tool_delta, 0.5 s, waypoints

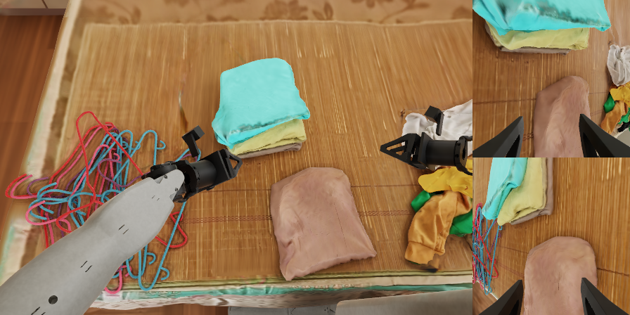R 399 732 360, -66 66 36, 72 69 6, 50. L 8 741 318, 60 65 47, 70 -71 7, 49. Base. Head 0 65. Camera 914, 3 91 42, 100 -3 0

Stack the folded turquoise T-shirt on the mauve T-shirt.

R626446614502498499501 L662451535501503498501 B500500500 E500500
